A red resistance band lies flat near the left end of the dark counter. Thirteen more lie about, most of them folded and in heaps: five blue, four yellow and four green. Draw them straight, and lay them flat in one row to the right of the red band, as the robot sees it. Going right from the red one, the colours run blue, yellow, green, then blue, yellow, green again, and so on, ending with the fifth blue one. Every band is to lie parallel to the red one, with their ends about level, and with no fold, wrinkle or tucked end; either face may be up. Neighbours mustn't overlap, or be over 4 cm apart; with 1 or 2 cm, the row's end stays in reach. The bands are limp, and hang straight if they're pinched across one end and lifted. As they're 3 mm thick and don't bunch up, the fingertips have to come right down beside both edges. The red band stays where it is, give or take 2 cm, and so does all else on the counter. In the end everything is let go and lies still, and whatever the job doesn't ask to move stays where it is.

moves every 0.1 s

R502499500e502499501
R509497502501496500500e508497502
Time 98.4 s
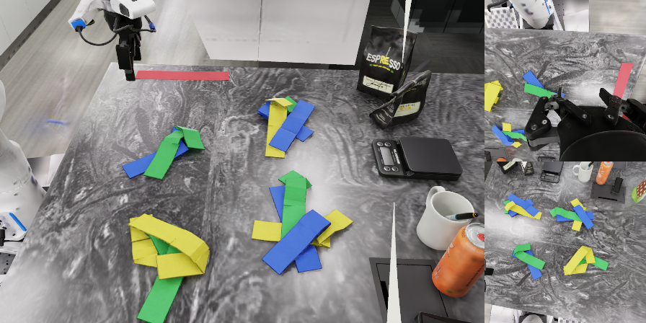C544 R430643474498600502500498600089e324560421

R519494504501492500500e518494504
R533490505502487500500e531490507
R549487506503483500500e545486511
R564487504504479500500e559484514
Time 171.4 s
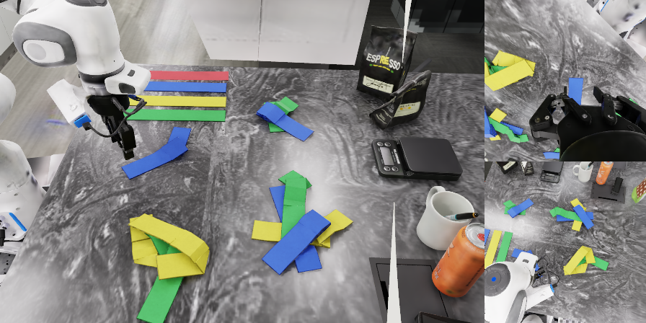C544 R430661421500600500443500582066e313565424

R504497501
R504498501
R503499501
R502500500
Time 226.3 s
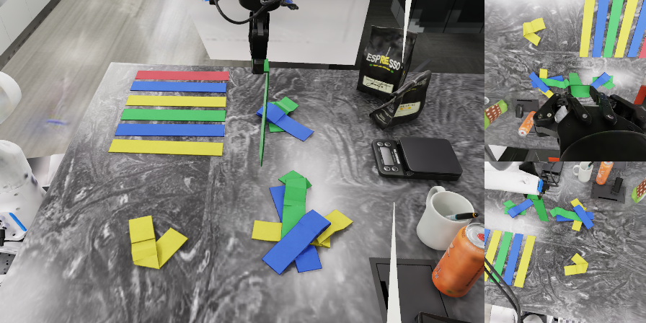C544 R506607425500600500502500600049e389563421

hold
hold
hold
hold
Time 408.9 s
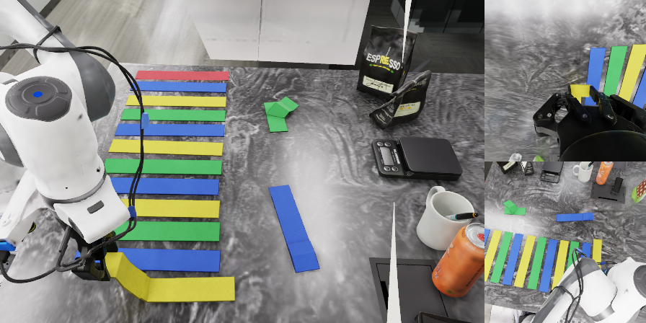C544 R439658343500600502504498600049e354555419

R468523499498496500490
R468524499498497500490
R467526499498497500490
R464530499498497500490
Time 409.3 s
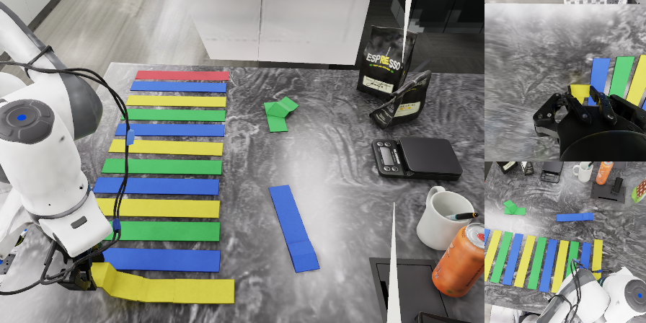C544 R431666343500600501504499600049e352555420

R461534499498496500490
R461536499499496500490
R469526499499496500490
R475517500499497500490
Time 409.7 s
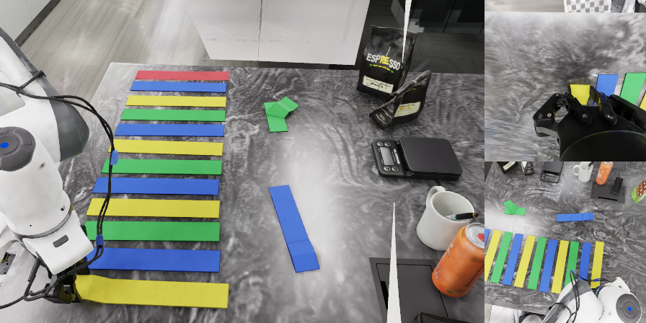C544 R422676343500600501504499600049e350555420

R479509499498497500490
R485503499498496500490
R488500499499496500490
R491498499499496500490
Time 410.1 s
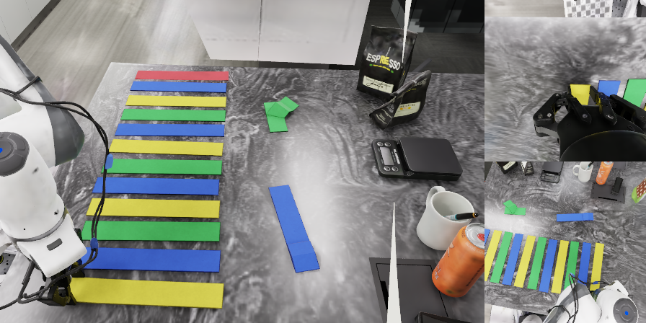C544 R420678343500600501504499600049e350555420

R492498499499496500490
R492498499499497500490
R492499499499497500490
R493498499499497500518
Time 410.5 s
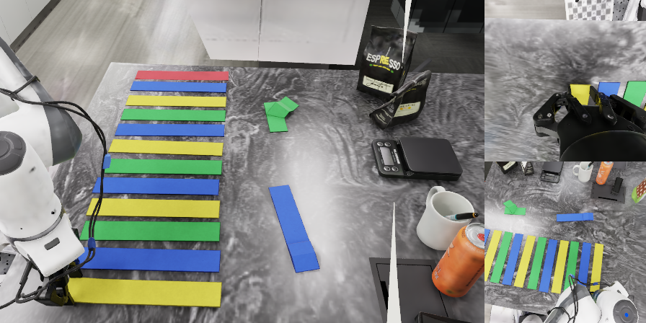C544 R418678343500600500503500600049e349555421

R496498500500498500518
R498499500500499500518
R500499501500500500512
R501499501
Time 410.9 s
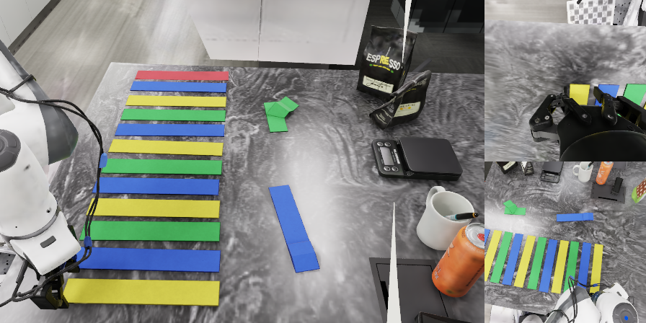C544 R417678343500600500501500600067e347555422

R501498500
R501486500
R501473500
R501451501
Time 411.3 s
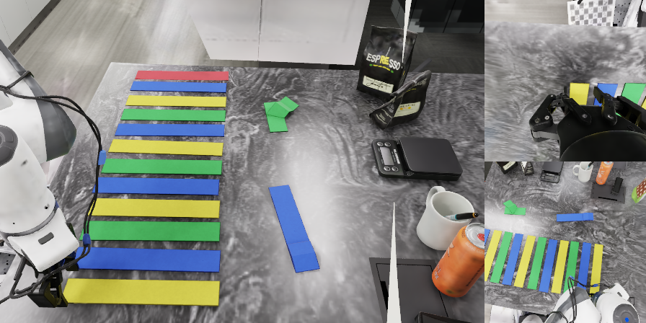C544 R417674342501600499501501600067e345555423

R501433501
R501444501
R502463502
R502484503
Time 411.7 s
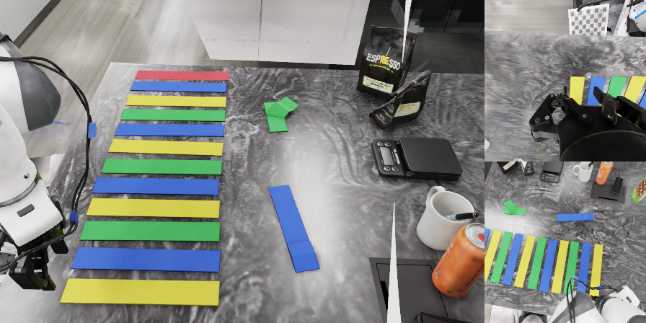C544 R417660342503600499501501600067e339556428

R502496503501500503500
R503500503502500503500
R503500502502500503500
R504500501501501503500
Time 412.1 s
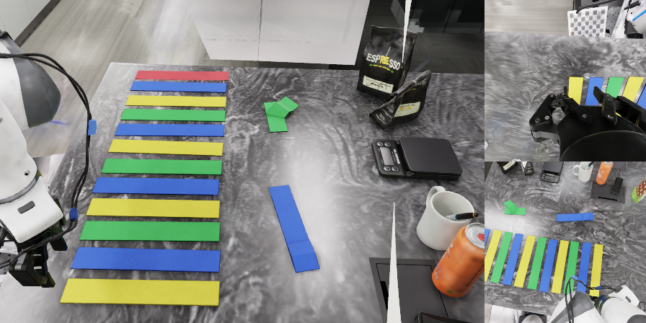C544 R417659343502600499500501600067e339556429

R504499499
R503499499
R502500499
hold
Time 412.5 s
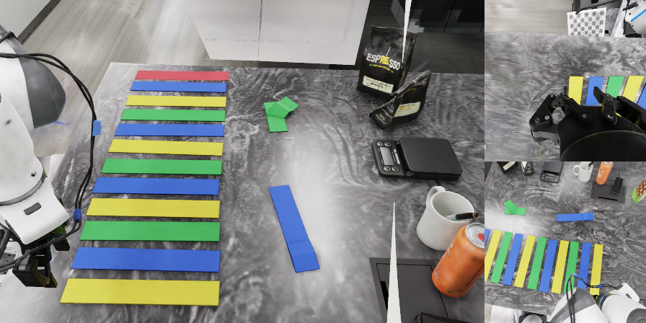C544 R418659343500600500501500600067e340556428

hold
hold
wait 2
R505498501500498499500e501500499
R522494502500492500500e508498492
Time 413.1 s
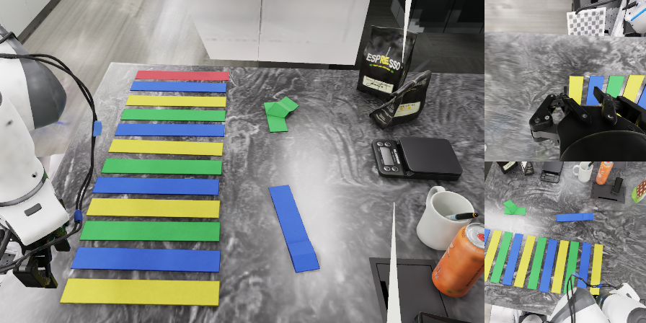C544 R418659343499600500501500600067e341556427

R548488505499483501500e521497484
R580484513498472502500e538496475
R610483526498462503500e557496469
R635486545498454503500e576500468
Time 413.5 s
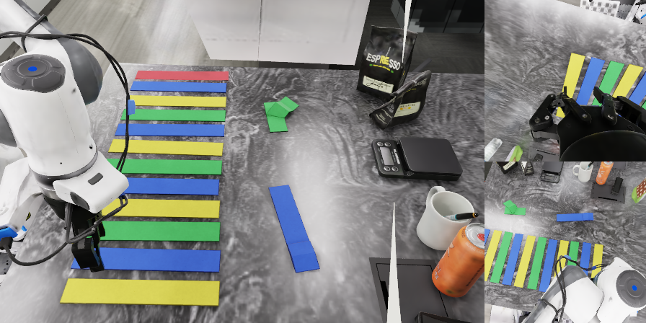C544 R441653349499600495474505597067e348555422

R603493536500465503500e564501476
R613498554501461504500e574506481
R623501578502455503500e582513489
R596500563502464502500e564512492
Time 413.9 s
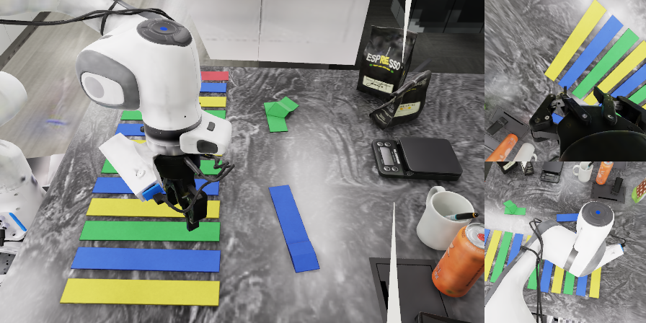C544 R471651364499600493442505582067e365555418

R606504594503459502500e572519500
R606509621503453502500e577526511
R582507596503463502500e561522512
R581512623503459502500e566529523
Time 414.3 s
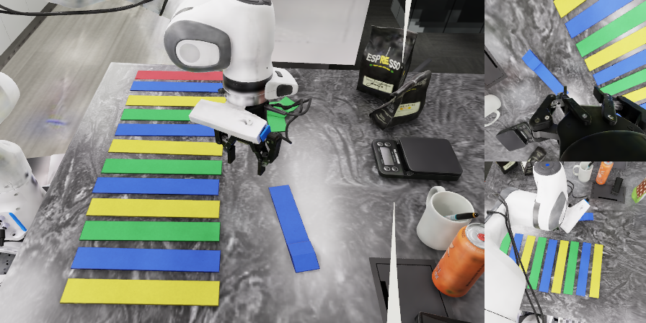C544 R503653402500600494412503548067e385561420

R571517635504457502500e564534531
R552512598504467501500e548528524
R544515607504467501500e546531529
R534515604504468501500e540532530
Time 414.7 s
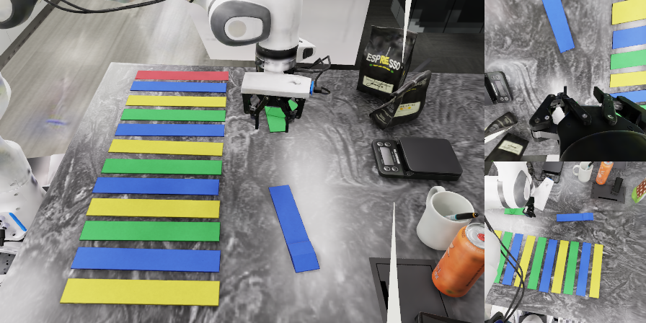C544 R518658439501600496401501514067e399569429

R527513601505470501500e535531529
R519511578504477501500e527526524
R514506543503486501500e519518514
R511502514503492501500
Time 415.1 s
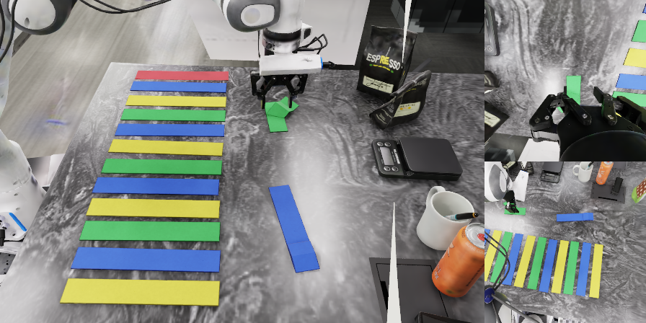C544 R522662463500600498400500493067e406575436

R509498498503496500500
R507496494503497500500
R505497495502498500500
R504497497502498500500
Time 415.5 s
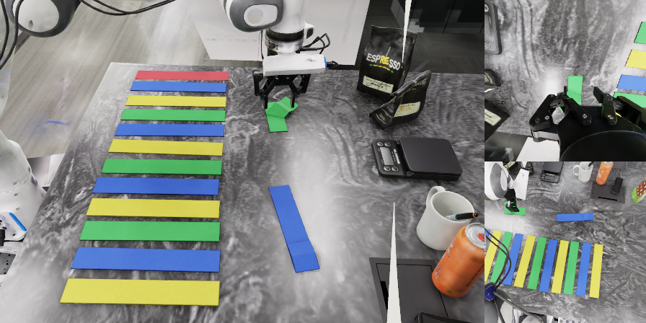C544 R523661463500600499400500491067e407576436

R503499498
R502500498
hold
hold
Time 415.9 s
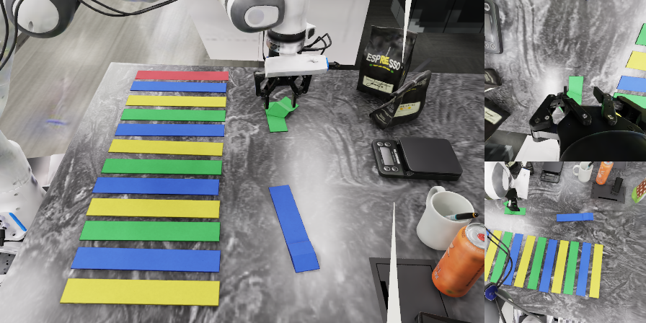C544 R524661462500600500400500490067e407576435

hold
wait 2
R500515500
R500530500
R501533500
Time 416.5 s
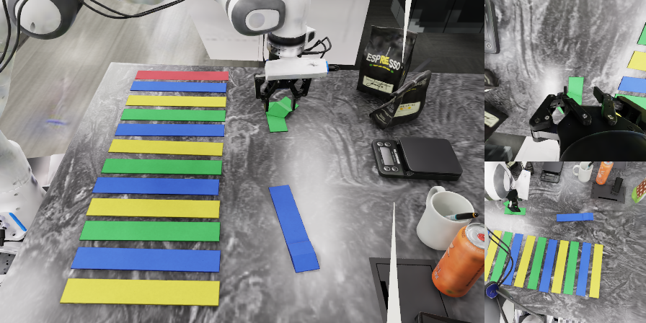C544 R524664462499600500400499490067e408577436

R501538500
R501537499
R500532499
R499526499
